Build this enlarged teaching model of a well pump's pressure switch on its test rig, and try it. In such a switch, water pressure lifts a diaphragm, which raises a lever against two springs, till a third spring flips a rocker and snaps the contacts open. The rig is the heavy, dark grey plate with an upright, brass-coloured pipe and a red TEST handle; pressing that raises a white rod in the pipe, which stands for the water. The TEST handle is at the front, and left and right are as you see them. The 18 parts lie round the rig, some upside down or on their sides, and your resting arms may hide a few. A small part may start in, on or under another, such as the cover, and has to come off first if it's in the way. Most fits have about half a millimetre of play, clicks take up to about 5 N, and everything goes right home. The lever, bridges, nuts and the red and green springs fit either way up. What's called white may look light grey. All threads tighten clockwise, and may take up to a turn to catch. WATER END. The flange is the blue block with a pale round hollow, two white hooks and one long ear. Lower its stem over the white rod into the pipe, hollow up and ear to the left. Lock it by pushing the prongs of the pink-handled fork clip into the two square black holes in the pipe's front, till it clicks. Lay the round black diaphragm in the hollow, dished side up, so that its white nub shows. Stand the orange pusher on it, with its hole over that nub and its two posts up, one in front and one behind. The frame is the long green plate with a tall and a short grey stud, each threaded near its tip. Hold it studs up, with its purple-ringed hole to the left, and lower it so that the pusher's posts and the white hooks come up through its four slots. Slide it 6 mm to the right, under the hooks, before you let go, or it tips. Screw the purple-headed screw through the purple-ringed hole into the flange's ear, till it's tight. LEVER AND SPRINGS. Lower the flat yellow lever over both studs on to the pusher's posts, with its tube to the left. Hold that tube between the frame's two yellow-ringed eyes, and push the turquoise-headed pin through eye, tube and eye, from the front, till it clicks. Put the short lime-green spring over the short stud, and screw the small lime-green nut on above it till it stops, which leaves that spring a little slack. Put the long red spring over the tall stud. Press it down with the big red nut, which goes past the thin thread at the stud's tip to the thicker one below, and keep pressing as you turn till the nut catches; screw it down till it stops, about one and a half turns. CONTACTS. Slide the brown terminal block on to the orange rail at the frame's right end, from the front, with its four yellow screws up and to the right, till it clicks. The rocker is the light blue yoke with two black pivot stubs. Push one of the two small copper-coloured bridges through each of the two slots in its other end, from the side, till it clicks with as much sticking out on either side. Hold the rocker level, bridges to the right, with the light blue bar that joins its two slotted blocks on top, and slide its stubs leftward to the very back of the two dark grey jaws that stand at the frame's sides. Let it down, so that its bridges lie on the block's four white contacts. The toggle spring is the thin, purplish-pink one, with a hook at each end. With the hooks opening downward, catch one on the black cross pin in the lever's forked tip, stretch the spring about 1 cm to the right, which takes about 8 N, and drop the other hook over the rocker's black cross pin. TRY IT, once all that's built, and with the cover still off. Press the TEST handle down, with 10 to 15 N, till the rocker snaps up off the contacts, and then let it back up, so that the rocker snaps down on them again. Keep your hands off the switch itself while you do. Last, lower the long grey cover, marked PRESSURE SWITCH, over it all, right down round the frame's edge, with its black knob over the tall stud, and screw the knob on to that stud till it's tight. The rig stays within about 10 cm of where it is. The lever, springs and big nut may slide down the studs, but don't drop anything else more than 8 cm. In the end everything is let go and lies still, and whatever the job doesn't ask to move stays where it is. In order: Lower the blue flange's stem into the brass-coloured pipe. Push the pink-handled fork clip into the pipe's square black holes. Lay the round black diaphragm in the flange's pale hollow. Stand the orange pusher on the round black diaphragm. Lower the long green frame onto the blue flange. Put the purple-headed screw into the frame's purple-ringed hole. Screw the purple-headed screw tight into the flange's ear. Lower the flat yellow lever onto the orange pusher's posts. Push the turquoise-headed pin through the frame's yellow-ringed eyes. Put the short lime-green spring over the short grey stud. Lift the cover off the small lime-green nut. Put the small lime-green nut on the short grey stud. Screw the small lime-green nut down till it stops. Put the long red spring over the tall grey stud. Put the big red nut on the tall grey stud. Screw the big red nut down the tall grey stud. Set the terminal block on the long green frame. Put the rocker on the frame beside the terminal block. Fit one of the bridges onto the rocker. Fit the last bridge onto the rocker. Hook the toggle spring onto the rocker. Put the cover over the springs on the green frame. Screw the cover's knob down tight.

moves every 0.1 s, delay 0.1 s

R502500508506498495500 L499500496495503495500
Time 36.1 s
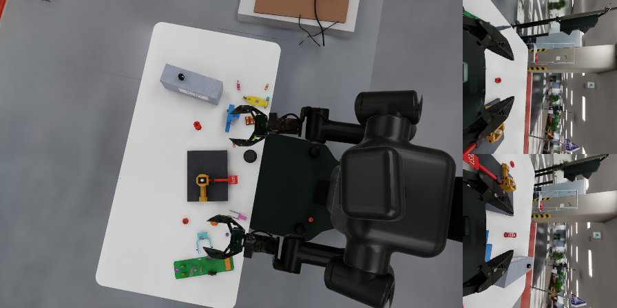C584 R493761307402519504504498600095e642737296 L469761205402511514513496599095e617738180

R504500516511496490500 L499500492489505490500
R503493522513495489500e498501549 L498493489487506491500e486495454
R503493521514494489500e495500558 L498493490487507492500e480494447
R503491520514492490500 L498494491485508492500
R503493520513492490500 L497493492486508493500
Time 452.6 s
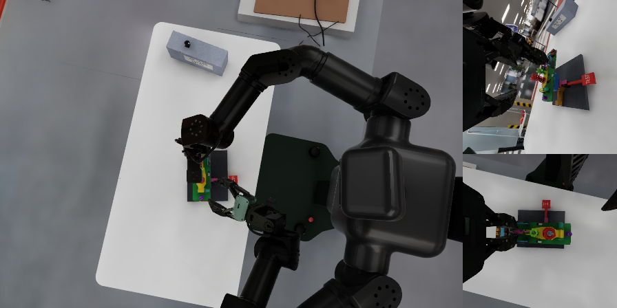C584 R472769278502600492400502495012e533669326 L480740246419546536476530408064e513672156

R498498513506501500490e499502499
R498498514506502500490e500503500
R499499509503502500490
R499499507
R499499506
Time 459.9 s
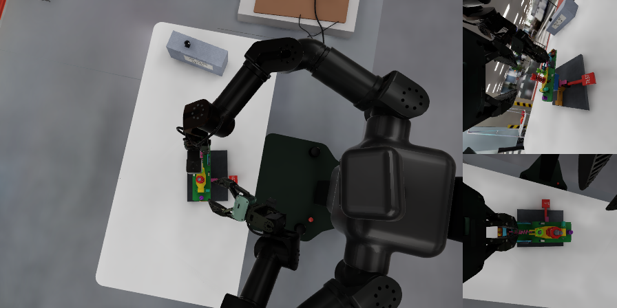C584 R472770281501598481400500498012e536673334 L480740246419546536476530408064e513672156

R498500500
R498500500
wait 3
R498500502
R498500504
R497500506
R497501508
R497502508
R497502509
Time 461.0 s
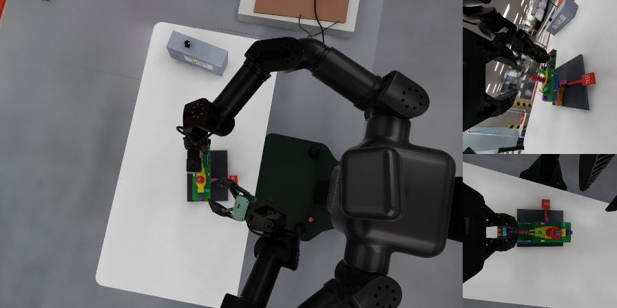C584 R472770281501598481400500497012e536673335 L480740246419546536476530408064e513672156

R497504509
R497505508
R497504508
R497503509
R497503510
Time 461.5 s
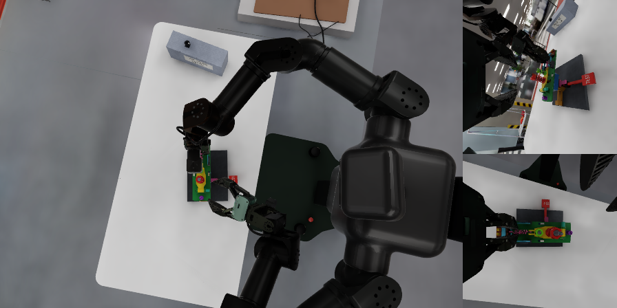C584 R472771280501598480400500497012e536673335 L480740246419546536476530408064e513672156

R497503510
R497502510
R497502510
R497502510
R497502510
R498503508
R498503506
R498503504
R499502502
R499502503
R499502503
R499502503
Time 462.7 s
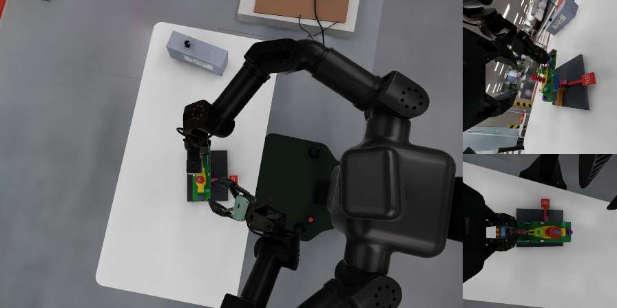C584 R472771280500598481400500498012e536674334 L480740246419546536476530408064e513672156

R499502503
R499502503
R499502503
R499502503
R499502503
R499502503501500500514 L500500500500500500460
R499502503 L500500500500500500460
R499502503 L500500500500500500460
R499502503500501500496 L500500500500500500462
R499502503 L500500500500500500474
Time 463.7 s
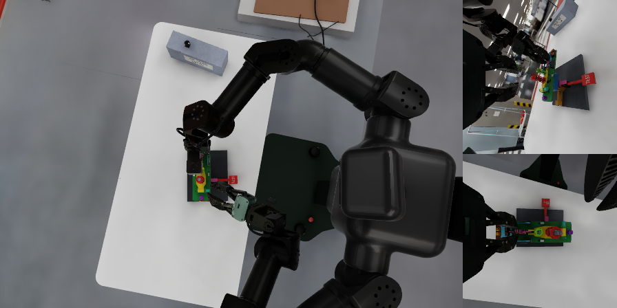C584 R471772280500598481400500497018e536674334 L480740246419546536476530408027e513672156

R499501502 L500500500500500500487
R500500502
R499500502
R499500502
R500486505499501500500 L504496502503501493500
R500472507499502499500 L509492504505503485500
R501475504494508498500 L514488506506501483500
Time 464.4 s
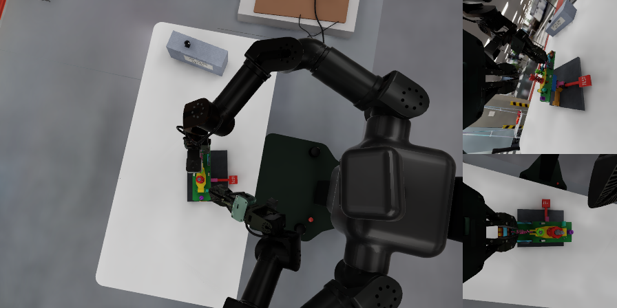C584 R472769282501598481400501499014e537673336 L482741246424552538478534409000e515670154

R502486497490512498500 L516488508506498484500
R505494500489513497500 L518493511505497484500
R507494497488512496500 L518497511504496484500e502502496
R508494499488512495500 L518502511503494484500
R508495500489512495500 L518509510501492484500
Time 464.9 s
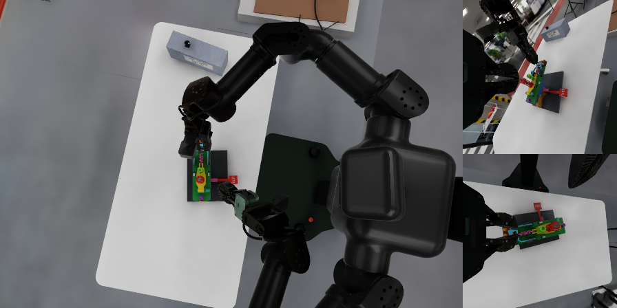C584 R473764284501594466402508519014e541673343 L489739249439569539495545411000e519664148

R508495500489512494500 L519518511499492485500
R509495500488512494500 L518524510498491485500
R507496501489511495500 L515530508496491486500
R508496502490510494500 L512532508495492488500
R506496499492507495500 L509527505496494491500e492524519
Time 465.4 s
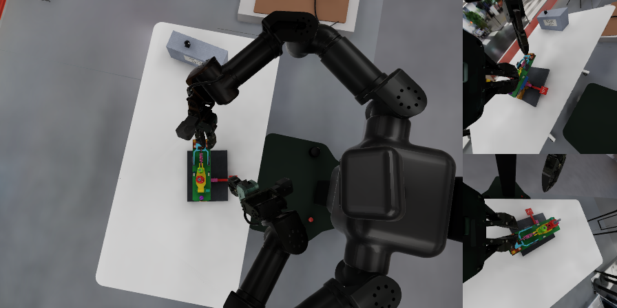C584 R479762286502585447411526538014e548678351 L499752253457586526524539411000e511671160

R504497501494506496500 L507528504496495493500e495524517
R505497500493506496500 L507534503495494492500
R506498502492507495500 L508537503494494492500
R503498501495505497500 L504523502496496495500
R503498500495504497500 L503523501496497496500
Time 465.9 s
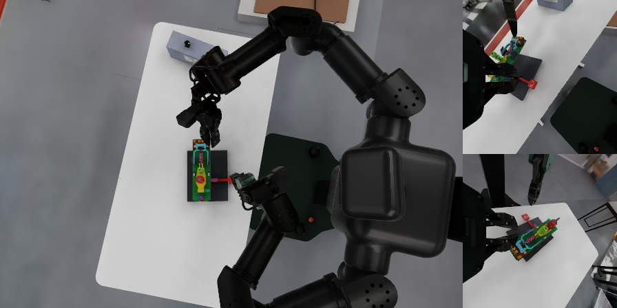C584 R482762287502578437419538545014e551681354 L502766254467593515537528412000e508682170

R505497499493505496500 L503530501495496496500
R506499502492507495500 L505537501494496495500
R503498500495504497500 L504526500496497496500
R504499501494505495500e503501503 L502524499498499498500
R508498501490508492500 L501529500499499499500
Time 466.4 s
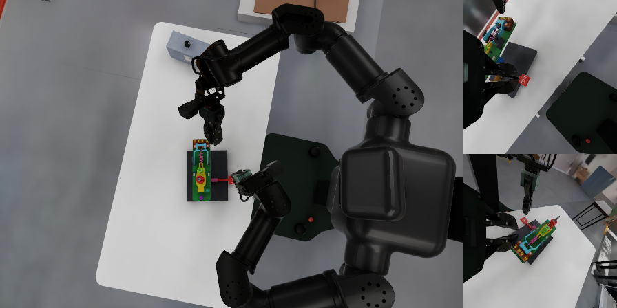C584 R485762288502570429428550548014e555684357 L503781255473596506544518412000e508689178

R505501505494506494500 L502521499
R505502503493505494500 L502508499
R508501499489507491500
R509505503489509489500
R508504504489508489500
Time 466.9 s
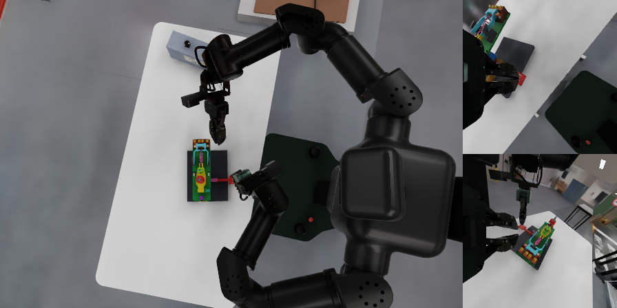C584 R489763290502558418444568547014e557687358 L504787255474596505545517412000e508693179

R507504503489507488500
R506507503489507488500
R505508501490506489500
R505509501492505490500
R502506499493503492500
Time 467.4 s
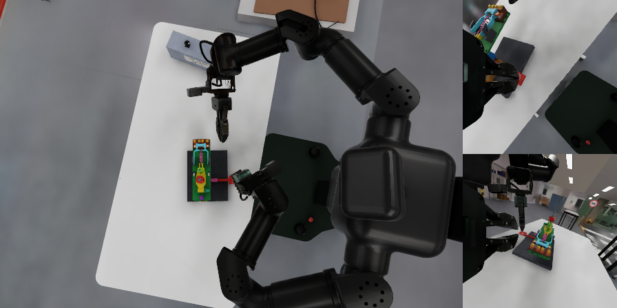C584 R493767292502541409466586538014e557693356 L504787255474596505545517412000e509693179

R502505499494502493500
R501506499495503493500
R501507499494503493500
R501506498494502494500
R500504498498501497500
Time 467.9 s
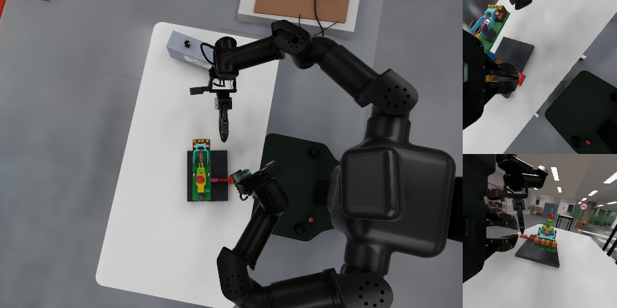C584 R494770293502530405480594529014e554698351 L504787255474596505545517412000e509693179

hold
R499498498
R499497498
R499497498
R499498498
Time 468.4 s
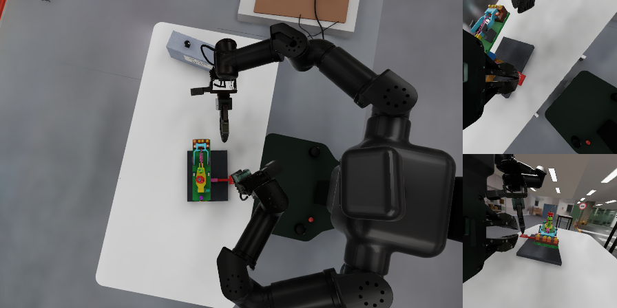C584 R495771292502530405482594529014e553699350 L504787255474596505545517412000e509693179

R499498499
hold
hold
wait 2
L499503500
L499506500
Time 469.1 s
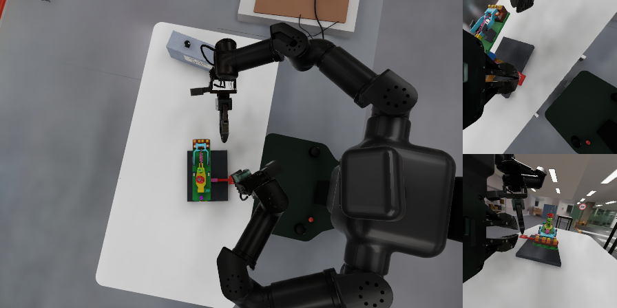C584 R495770292502529404482594529014e553699350 L503787255474596505545517412000e509693179

L500506500
L500506500
L499507500
L499506499
L499507499
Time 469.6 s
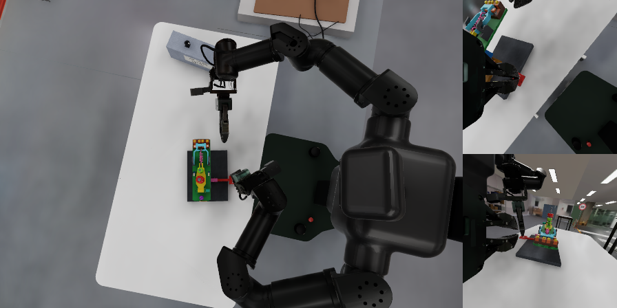C584 R495770292502529404482594529014e553699350 L503790255474596505545517412000e509695179

L499508498
L499507498
L499506498
L499507498
L500508498
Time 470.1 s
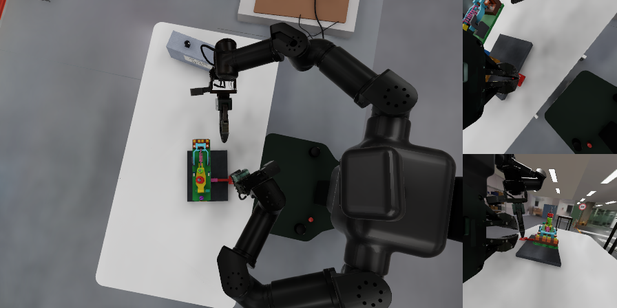C584 R495770292502529404482594529014e553699350 L503792255474596506545517412000e509696180

L500500500
L500500500
hold
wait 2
L500497499
L500493499
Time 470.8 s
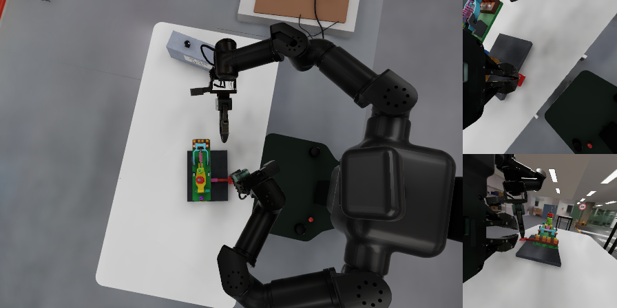C584 R495770292502529404482594529014e553699350 L503792255474596505545517412000e509696180

L500490498
L499489498
L499483498
L500478499
L499484501
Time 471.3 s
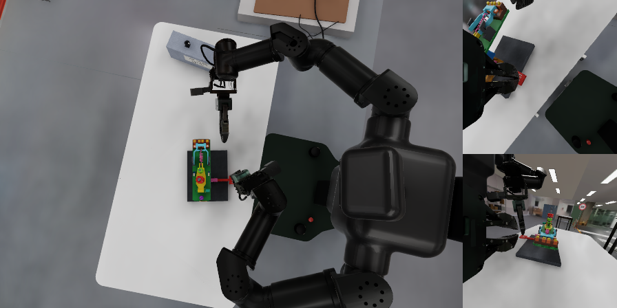C584 R495770292502529404482594529014e553699350 L503787254474596505545517412000e509693179

L499494501
hold
hold
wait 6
R497499510507504500540 L497488497507499502500
R494497519514507500540 L493476494514499505500
